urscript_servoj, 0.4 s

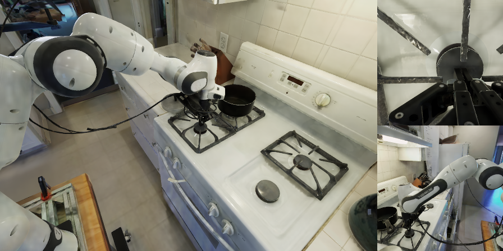R joints 31 42 -20 -88 16 128 5, 682 184 12, 0 0 -100, -4 100 0, 4. Camera 277 -335 634, 39 60 -70, 84 -54 0
servoj([0.5459, 0.7396, -0.3530, -1.5311, 0.2835, 2.2263, 0.0809])
rq_move(243)

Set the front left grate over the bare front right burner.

servoj([0.5471, 0.7310, -0.3523, -1.5419, 0.2828, 2.2277, 0.0787])
